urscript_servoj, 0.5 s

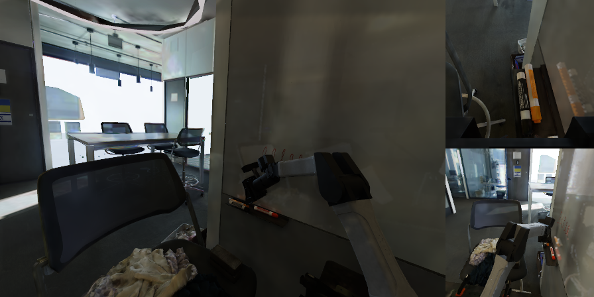R joints -32 127 108 -23 -17 -20, 506 -282 169, 74 -14 -65, -12 -99 7, 34. Camera 119 418 537, 62 -77 -15, -77 -63 5
servoj([-0.5661, 2.2158, 1.8767, -0.4073, -0.2883, -0.3578])
rq_move(137)

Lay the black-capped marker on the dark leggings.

servoj([-0.5715, 2.3076, 1.9304, -0.3686, -0.2883, -0.3629])
rq_move(134)
